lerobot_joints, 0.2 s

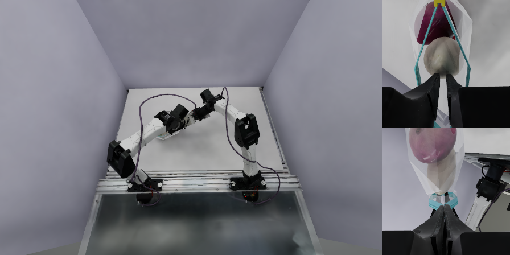R joints 28 123 105 -51 -48 88, 347 47 169, -15 77 -63, -80 -46 -37, 3. L joints -41 90 80 -58 -19 28, 296 144 173, 47 1 -88, -80 -42 -43, 10. Camera -152 13 951, 50 1 -87, -1 -100 -2
{"right_j1.pos": 27.6, "right_j2.pos": 123.0, "right_j3.pos": 104.6, "right_j4.pos": -51.0, "right_j5.pos": -48.3, "right_j6.pos": 87.5, "right_grip.pos": 3, "left_j1.pos": -41.0, "left_j2.pos": 90.3, "left_j3.pos": 79.8, "left_j4.pos": -58.2, "left_j5.pos": -18.8, "left_j6.pos": 27.8, "left_grip.pos": 11}

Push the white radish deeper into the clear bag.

{"right_j1.pos": 27.6, "right_j2.pos": 122.8, "right_j3.pos": 104.6, "right_j4.pos": -51.7, "right_j5.pos": -48.2, "right_j6.pos": 87.5, "right_grip.pos": 0, "left_j1.pos": -39.9, "left_j2.pos": 91.3, "left_j3.pos": 78.5, "left_j4.pos": -56.0, "left_j5.pos": -16.7, "left_j6.pos": 29.0, "left_grip.pos": 10}
